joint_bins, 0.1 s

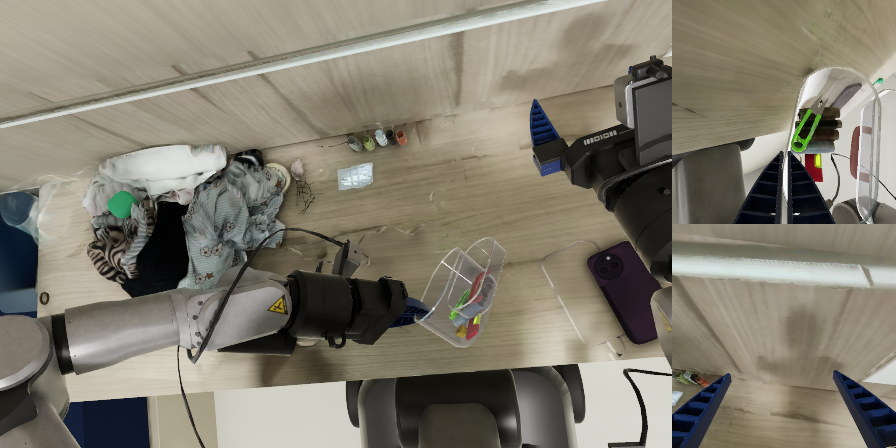R joints -6 -19 -2 -141 162 -80 97, 444 -211 265, 83 14 -54, 17 -99 1, 102. L joints -67 61 -102 -112 -51 -19 -137, 199 12 96, -19 -72 -66, 57 -63 52, 4. Camera 270 -37 863, 11 22 -97, -11 -97 -23

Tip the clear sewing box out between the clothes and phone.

128 128 128 128 128 128 128 255 128 128 128 128 128 128 128 0
